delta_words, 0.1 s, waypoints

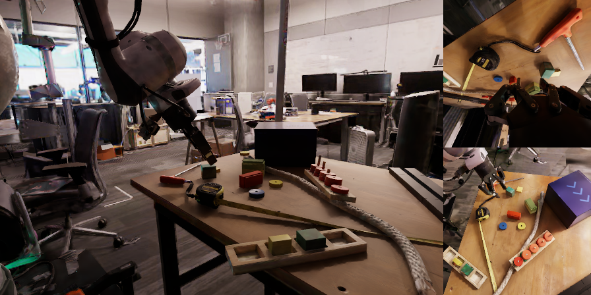R -38 184 711, 49 86 16, -30 -1 96, 50. Camera 258, -1 22 98, 100 3 0

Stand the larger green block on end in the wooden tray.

R left 4 up 5 away 39 tipaway 1 cw 1 tipright 6 close 1
